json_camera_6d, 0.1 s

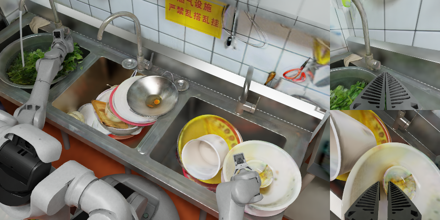R 312 261 1220, 22 12 97, 95 -27 -18, 23. L -528 -399 1690, -6 -52 85, 100 -5 4, 0. Camera 1418, 1 -61 -79
{"right": {"position": [0.312, 0.261, 1.220], "rotation": [-0.243, -0.955, 0.172, 0.946, -0.273, -0.178], "gripper": 0.023}, "left": {"position": [-0.528, -0.399, 1.690], "rotation": [-0.021, -0.854, -0.521, 0.998, -0.049, 0.040], "gripper": 0.000}}

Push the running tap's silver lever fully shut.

{"right": {"position": [0.312, 0.261, 1.220], "rotation": [-0.245, -0.954, 0.172, 0.945, -0.274, -0.178], "gripper": 0.023}, "left": {"position": [-0.538, -0.431, 1.716], "rotation": [-0.023, -0.849, -0.529, 0.998, -0.054, 0.043], "gripper": 0.000}}
